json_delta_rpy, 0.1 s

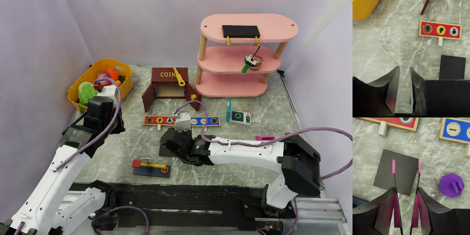R 223 36 113, 76 19 -63, 24 -97 0, 36. L 249 263 208, 78 0 -63, 7 -99 8, 15. Camera -144 44 846, 55 1 -83, 2 -100 1

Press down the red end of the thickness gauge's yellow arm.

{"right": {"position": {"x": -7.0, "y": -4.9, "z": 1.9}, "rotation": {"roll": -0.3, "pitch": 0.4, "yaw": 0.9}, "grip": 0.41}, "left": {"position": {"x": -1.7, "y": -1.2, "z": -1.9}, "rotation": {"roll": -0.2, "pitch": 0.9, "yaw": 0.9}, "grip": 0.16}}
